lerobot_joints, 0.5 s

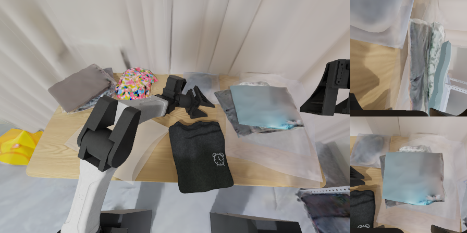R joints 0 78 97 -68 0 0, 303 -290 302, 65 1 -76, 0 -100 0, 73. L joints -24 141 99 9 48 -68, 454 -87 71, 20 -91 -36, 15 -34 93, 60. Camera 98 46 571, 54 2 -84, 4 -100 0
{"right_j1.pos": -0.3, "right_j2.pos": 78.2, "right_j3.pos": 97.1, "right_j4.pos": -68.5, "right_j5.pos": -0.3, "right_j6.pos": -0.2, "right_grip.pos": 99, "left_j1.pos": -24.5, "left_j2.pos": 140.8, "left_j3.pos": 99.0, "left_j4.pos": 8.6, "left_j5.pos": 48.1, "left_j6.pos": -68.2, "left_grip.pos": 81}

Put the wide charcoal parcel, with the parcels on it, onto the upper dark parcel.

{"right_j1.pos": -0.3, "right_j2.pos": 78.2, "right_j3.pos": 97.1, "right_j4.pos": -68.5, "right_j5.pos": -0.3, "right_j6.pos": -0.2, "right_grip.pos": 99, "left_j1.pos": -29.1, "left_j2.pos": 152.0, "left_j3.pos": 112.4, "left_j4.pos": 11.3, "left_j5.pos": 47.3, "left_j6.pos": -69.3, "left_grip.pos": 81}
